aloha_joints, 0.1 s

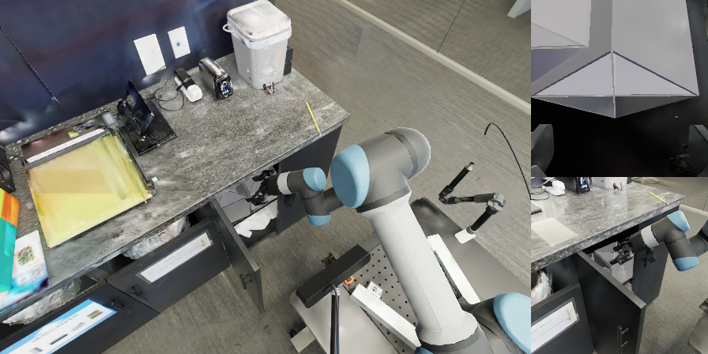R joints -185 -26 98 -206 -54 149, 732 215 -146, 61 53 -59, -65 76 1, 85. Camera 201 475 812, 47 -29 -83, -53 -85 -1
[-3.229, -0.451, 1.715, -3.597, -0.943, 2.605, 1.00]

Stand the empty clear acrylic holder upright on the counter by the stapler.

[-3.213, -0.264, 1.443, -3.630, -0.843, 2.641, 1.00]
